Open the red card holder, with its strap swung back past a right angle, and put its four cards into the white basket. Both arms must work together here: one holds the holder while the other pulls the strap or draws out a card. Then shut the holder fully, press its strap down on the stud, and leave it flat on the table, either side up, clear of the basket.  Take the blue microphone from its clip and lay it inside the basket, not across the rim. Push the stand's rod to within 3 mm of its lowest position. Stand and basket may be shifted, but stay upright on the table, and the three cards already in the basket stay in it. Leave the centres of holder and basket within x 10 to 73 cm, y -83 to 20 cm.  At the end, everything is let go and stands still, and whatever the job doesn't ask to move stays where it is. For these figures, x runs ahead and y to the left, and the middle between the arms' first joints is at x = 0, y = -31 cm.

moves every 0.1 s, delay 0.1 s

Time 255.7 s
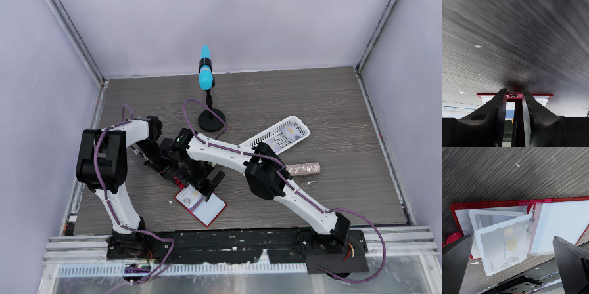C559 R466733346514599495577486438090 L446737358524594478567500574020

R500502498
R500502498
R500501499
R500500499
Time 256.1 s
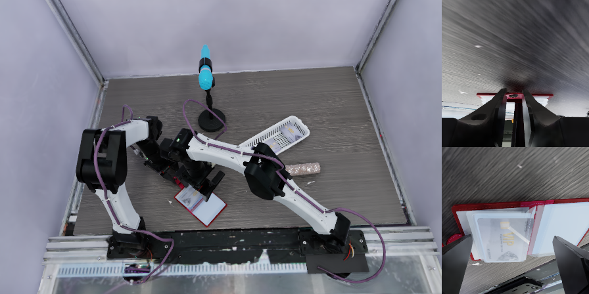C559 R466734346515599495577485438090 L446737358524594478567500574020

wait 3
R500497499
R500494499
R500494499
R500493499
R501495498499500500494
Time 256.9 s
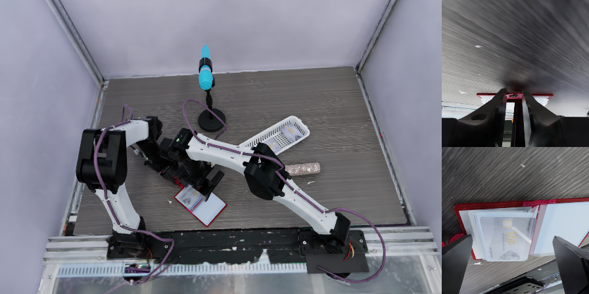C559 R465733346513599496577487437090 L446737358524594478567500574020

R503496498498500500494
R504497497498500499495
R503497497
R503497496
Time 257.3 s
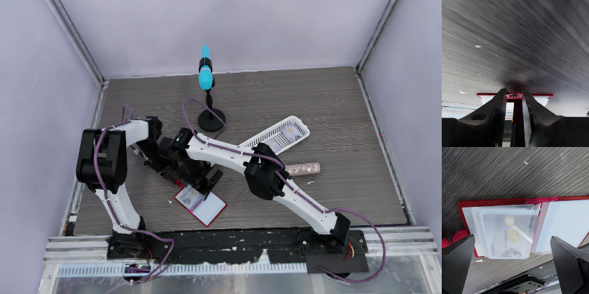C559 R465733346513599495577487437084 L446737358524594478567500574020

R503498497
R502499498499500500494
R501499499500500500494
R501500499500500500495
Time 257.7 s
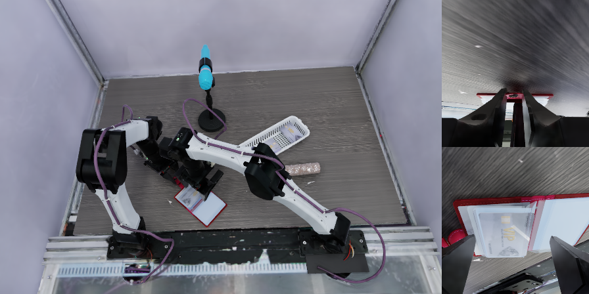C559 R466733345514599494577486437079 L446737358524594478567500574020

hold
hold
hold
R499498501
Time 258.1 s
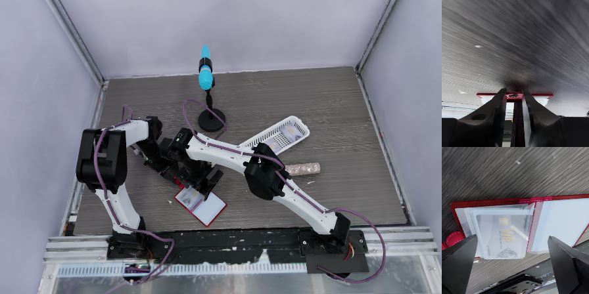C559 R466733345515599494577484438079 L446737358524594478567500574020

R499497501
R498497501
R498497501
R498496501
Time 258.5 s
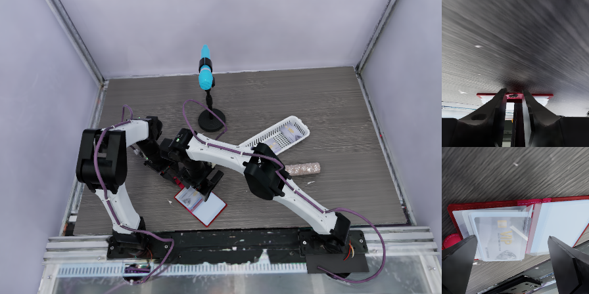C559 R466734345515599493577484438079 L446737358524594478567500574020

R498496502
R498496502
R498496501
R498496501
R498496501
R499497501
hold
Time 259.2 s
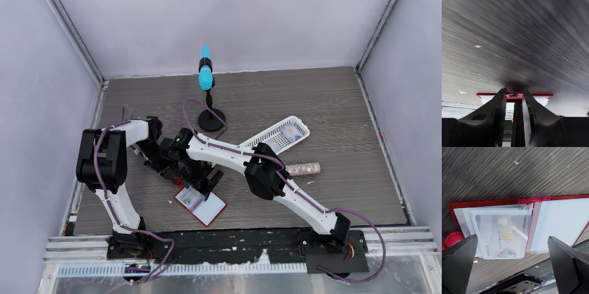C559 R466733345514599494577485438079 L446737358524594478567500574020

R499501501
R500503501
R500504501
R500506500
R501505499
R501505499
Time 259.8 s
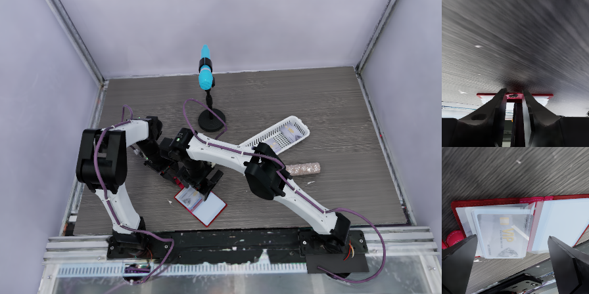C559 R466733345514599494577486437079 L446737358524594478567500574020

R502504499
R502504499
R502504499
R502503499
R502503499
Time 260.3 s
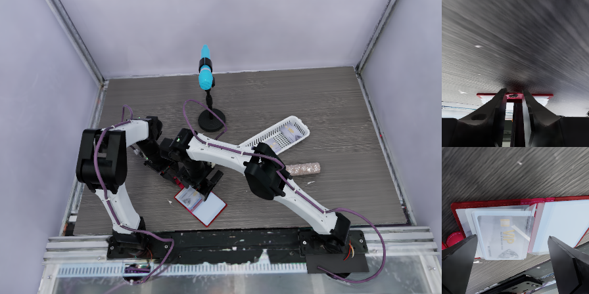C559 R466734345514599494577486437079 L446737358524594478567500574020

R502502500
R501502500
hold
hold
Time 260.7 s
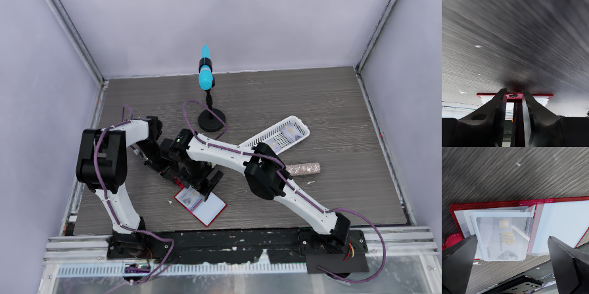C559 R466734345514599494577485438079 L446737358524594478567500574020

R501501500500500499494
R501501500500500499494
R500501501500500500495
hold
hold
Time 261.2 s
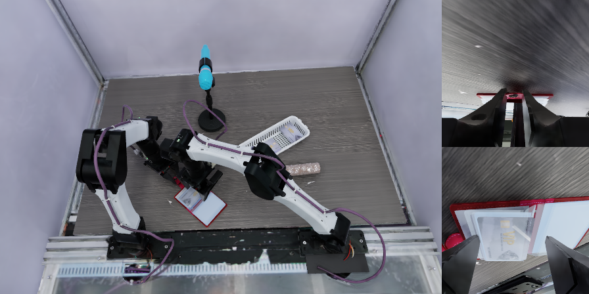C559 R466734345514599494577486437073 L446737358524594478567500574020

hold
R500501500500499500493
R500501500500500500493
R500501500500500500495
hold
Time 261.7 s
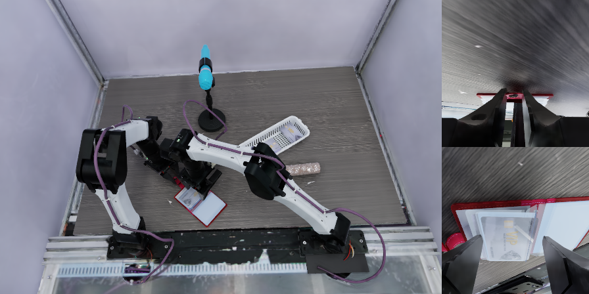C559 R466734345513599494577486437066 L446737358524594478567500574020

hold
hold
R501501500500500499493
R501501499500500499493
R501501500500500499494
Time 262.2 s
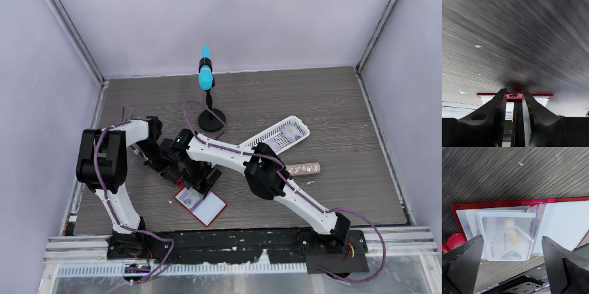C559 R466734345513599494577486437060 L446737358524594478567500574020

hold
hold
hold
hold
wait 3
